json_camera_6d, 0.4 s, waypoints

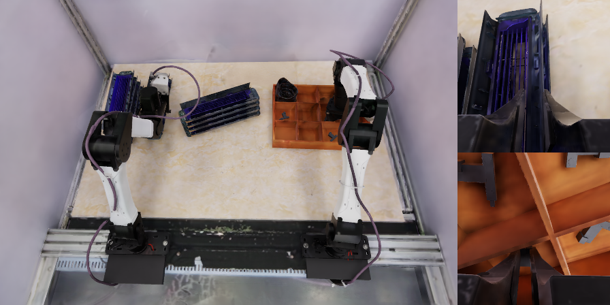R 390 -126 1109, 28 57 77, -44 79 -42, 11. L -258 -213 1157, 0 -68 74, 99 9 9, 18. Camera 956, -6 -48 -88
{"right": {"position": [0.390, -0.126, 1.109], "rotation": [0.853, 0.225, -0.471, -0.443, 0.791, -0.423], "gripper": 0.011}, "left": {"position": [-0.258, -0.213, 1.157], "rotation": [0.127, -0.732, -0.670, 0.992, 0.093, 0.087], "gripper": 0.018}}

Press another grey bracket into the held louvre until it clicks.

{"right": {"position": [0.386, -0.149, 1.065], "rotation": [0.854, 0.237, -0.462, -0.434, 0.815, -0.384], "gripper": 0.005}, "left": {"position": [-0.247, -0.219, 1.062], "rotation": [0.153, -0.708, -0.690, 0.984, 0.173, 0.040], "gripper": 0.000}}
